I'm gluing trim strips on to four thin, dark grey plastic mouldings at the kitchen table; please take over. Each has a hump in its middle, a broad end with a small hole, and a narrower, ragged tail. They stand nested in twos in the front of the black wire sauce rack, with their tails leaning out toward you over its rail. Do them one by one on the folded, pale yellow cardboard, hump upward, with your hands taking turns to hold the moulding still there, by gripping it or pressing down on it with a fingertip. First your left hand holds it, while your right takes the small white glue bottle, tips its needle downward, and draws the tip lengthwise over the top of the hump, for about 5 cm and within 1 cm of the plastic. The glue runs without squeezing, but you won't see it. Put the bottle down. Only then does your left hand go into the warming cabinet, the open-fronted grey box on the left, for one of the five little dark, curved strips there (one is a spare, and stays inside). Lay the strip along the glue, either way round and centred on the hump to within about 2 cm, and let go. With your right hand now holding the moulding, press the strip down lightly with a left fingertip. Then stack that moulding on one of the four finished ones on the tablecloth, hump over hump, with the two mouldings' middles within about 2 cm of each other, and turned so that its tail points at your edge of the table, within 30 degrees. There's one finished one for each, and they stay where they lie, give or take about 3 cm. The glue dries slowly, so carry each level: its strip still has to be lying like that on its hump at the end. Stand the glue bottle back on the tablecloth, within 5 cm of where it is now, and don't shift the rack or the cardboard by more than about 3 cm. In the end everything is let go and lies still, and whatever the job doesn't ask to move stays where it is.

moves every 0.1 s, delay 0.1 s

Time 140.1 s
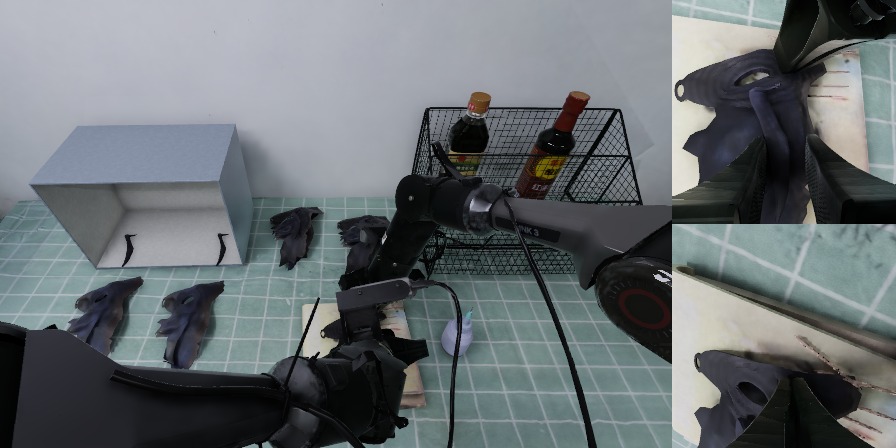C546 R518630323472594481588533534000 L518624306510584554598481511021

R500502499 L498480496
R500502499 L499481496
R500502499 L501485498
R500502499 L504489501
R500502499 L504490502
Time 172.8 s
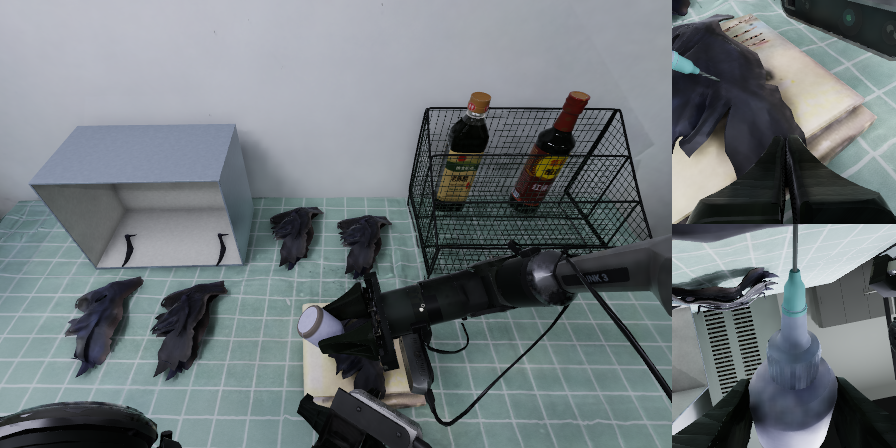C546 R500608304404525487509483402043 L520631291545552573586499448000

R500501519504502501500
R500502519504502501500
R500503519504502501500
R501503519504503501500
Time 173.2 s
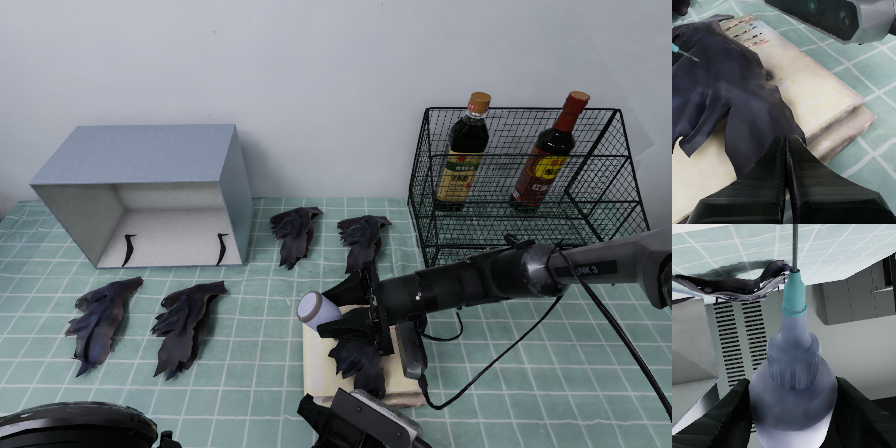C546 R499608310403524490507487401043 L520631291545552573586499448000

R501503519504503501500
R508492517506504501500
R514481515509504500500
R518483510519499492500
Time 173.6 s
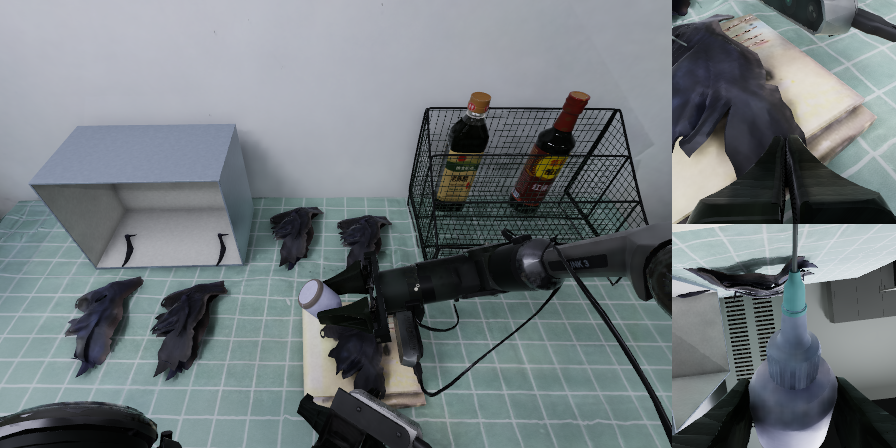C546 R500607315403523494504491400043 L520631291545552573586499448000

R520491505528494483500
R523503500539488472500 L498491499
R525509500547485466500 L497482499
R527510501552481463500 L487469494
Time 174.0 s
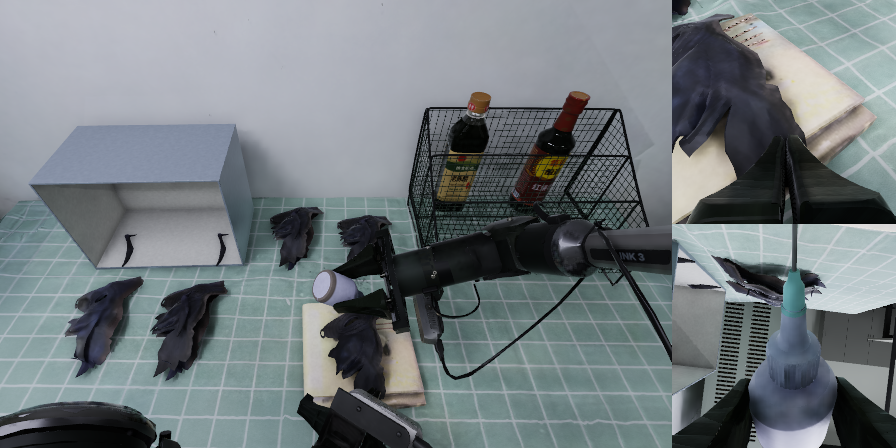C546 R506604316408540496513520403043 L519631291544553573586499449000

R528510501554479462500 L477457490
R528509501555476462500 L458456503499498494500
R529509503556475463500 L444460515497496489500
R531510503555473464500 L437466526496492485500
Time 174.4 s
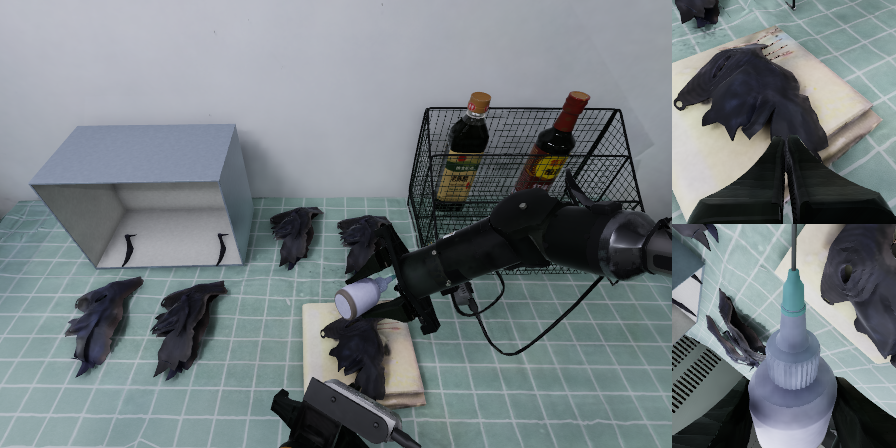C546 R514606315429570508550558435043 L509622291542555572587496451000

R532509504554471465500 L437467529498490483500
R532505505555469467500 L441470529500488484500
R532502506556468469500 L443473528501486485500
R534499506558467472500 L445478527502485489500
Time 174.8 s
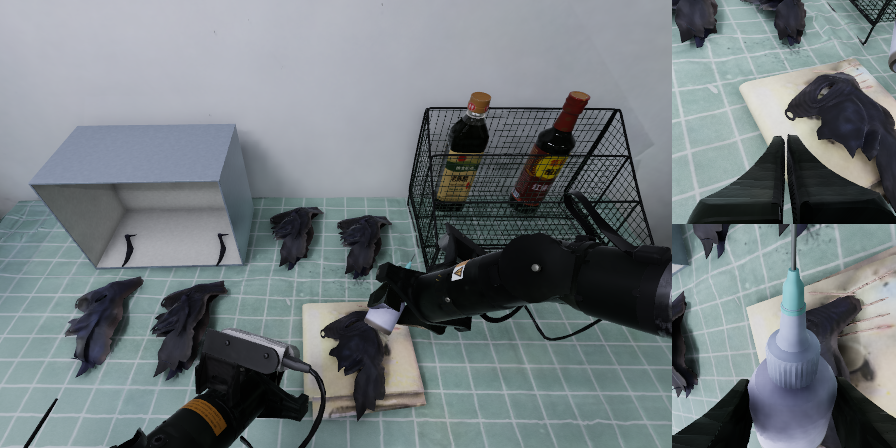C546 R524610313450581532584554492043 L487614301539553575592480466000

R535496506559466475500 L444481527502483491500
R533499505555463478500 L443486526501483495500
R529501504549462479500 L442489526500482497500
R523505500539463485500 L439495527497482499500
